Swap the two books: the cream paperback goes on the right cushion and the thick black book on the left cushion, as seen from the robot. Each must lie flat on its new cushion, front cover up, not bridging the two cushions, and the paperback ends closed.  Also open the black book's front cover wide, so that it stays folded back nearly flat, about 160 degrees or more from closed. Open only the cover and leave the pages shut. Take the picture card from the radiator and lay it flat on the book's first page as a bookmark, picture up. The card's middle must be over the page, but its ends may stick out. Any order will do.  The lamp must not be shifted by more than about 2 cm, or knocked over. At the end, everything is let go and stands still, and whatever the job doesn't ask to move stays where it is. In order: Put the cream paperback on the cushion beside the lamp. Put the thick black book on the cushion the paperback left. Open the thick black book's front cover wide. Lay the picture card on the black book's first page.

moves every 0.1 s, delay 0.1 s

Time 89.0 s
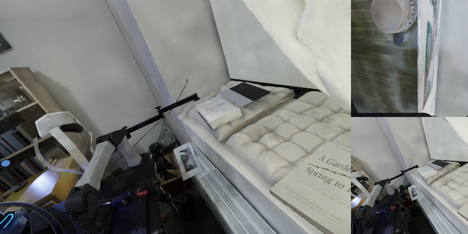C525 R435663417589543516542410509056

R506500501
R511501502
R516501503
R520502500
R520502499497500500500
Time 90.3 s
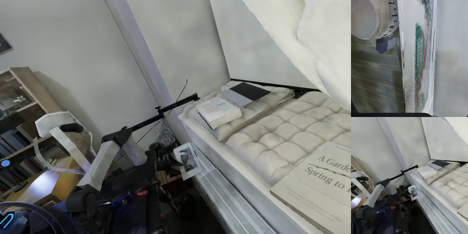C525 R444663420588544517543410509056

R505499500499500500460
R504499499499501500460
R504499499499501500460
R503499498499501500481
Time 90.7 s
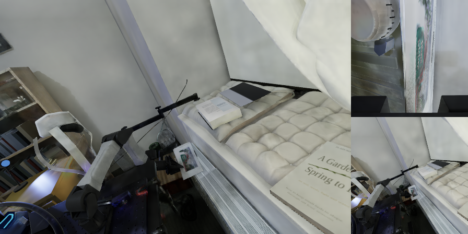C525 R445662420588543518543410509013

R503500497499501500493
R503500497499501500493
R503500497499500500493
R502501497
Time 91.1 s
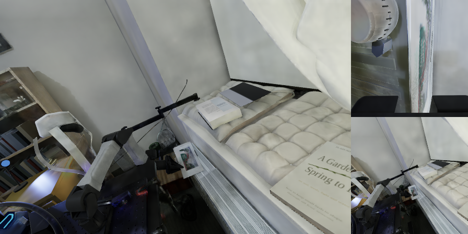C525 R445662420589543517542410508007

R501501498
R500501498
R499501499
R499501499
R499501499
R499501498
R499501499
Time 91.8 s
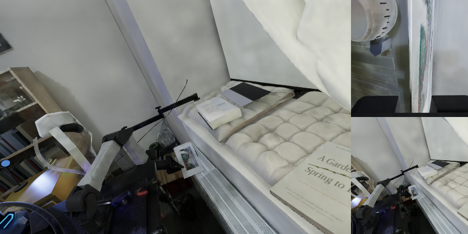C525 R446662420589543517542410509007

R499501499
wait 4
R499489498500500499493
R498476497500500498493
R498463499501500496493
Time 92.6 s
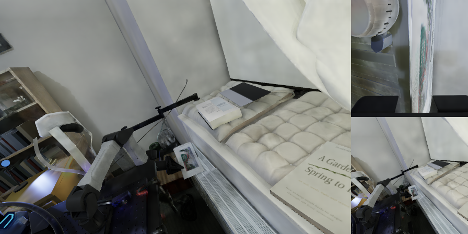C525 R445662417589543516542410511007

R499453506503500495493
R500459512505500494494
R501467516505501495495
R501476515504501496500
